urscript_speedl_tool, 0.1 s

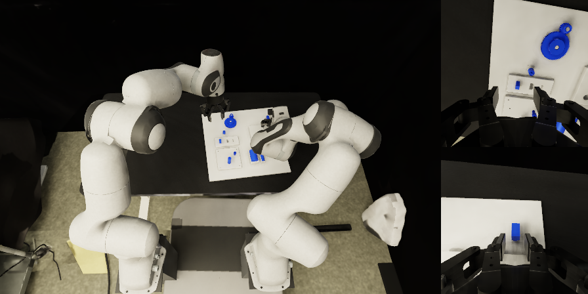R 256 1102 799, -13 71 69, 98 0 18, 27. L -13 992 737, 5 99 -16, 96 0 27, 48. Camera 1140, 1 86 50, 100 -1 0

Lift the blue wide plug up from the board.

speedl(in_tool([-0.003, 0.007, 0.007, 0.00, 0.00, 0.00]), a=5) # right
rq_move(173) # right
speedl(in_tool([0.000, 0.000, 0.000, 0.00, 0.00, 0.00]), a=5) # left
rq_move(111) # left
